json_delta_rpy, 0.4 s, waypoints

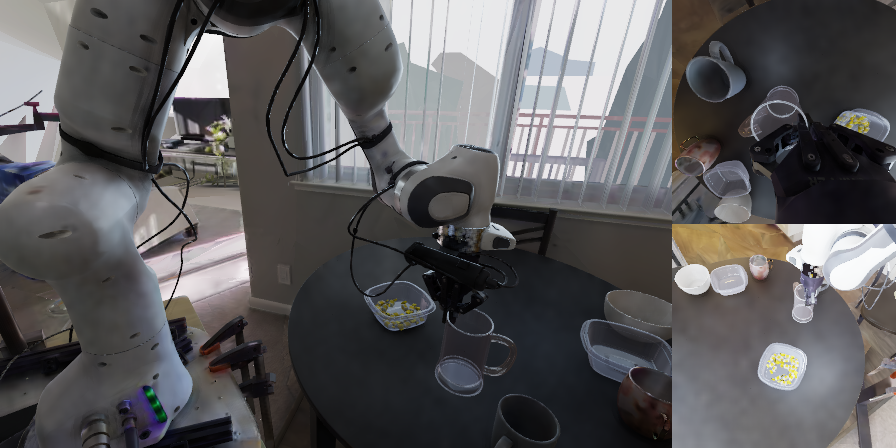R 541 -174 165, 0 0 -100, -16 99 0, 8. Camera 21 -518 611, 53 76 -38, 82 -57 1

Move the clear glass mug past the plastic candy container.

{"arm": {"position": {"x": 35.5, "y": 137.5, "z": 56.1}, "rotation": {"roll": 0.2, "pitch": 0.1, "yaw": -0.2}, "grip": 0.00}}
